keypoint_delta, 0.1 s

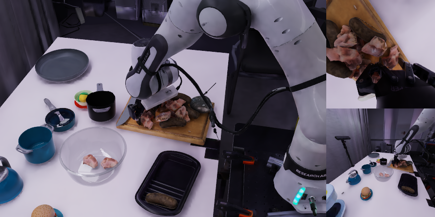R -69 941 1010, -1 100 1, -81 0 -59, 64. Camera 970, 0 66 75, 100 0 0

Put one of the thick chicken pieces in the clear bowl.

R503496497468499474535500523
